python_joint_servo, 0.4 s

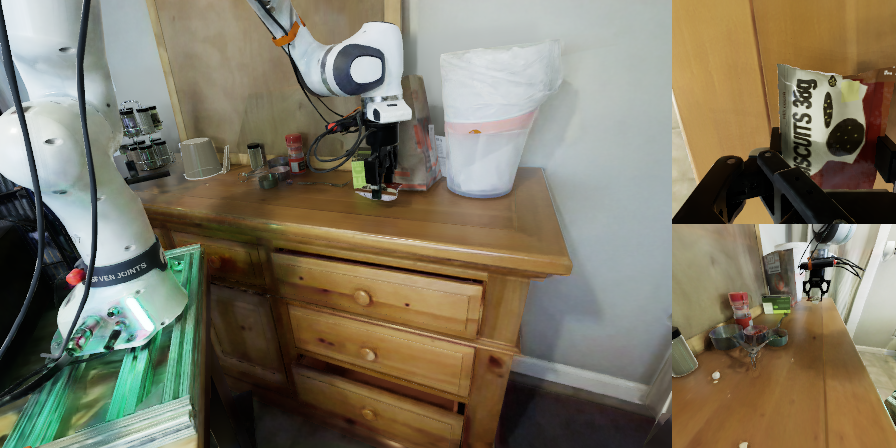R joints 0 14 8 -126 -6 139 63, 540 78 47, -2 -2 -100, 76 65 -3, 64. Camera 215 -591 352, 25 85 -46, 94 -33 -9
arm.servo_j([0.001, 0.252, 0.148, -2.204, -0.101, 2.418, 1.101])
arm.gripper.move(0.064)

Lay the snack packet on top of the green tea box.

arm.servo_j([0.076, 0.100, 0.237, -2.185, -0.058, 2.232, 1.175])
arm.gripper.move(0.024)
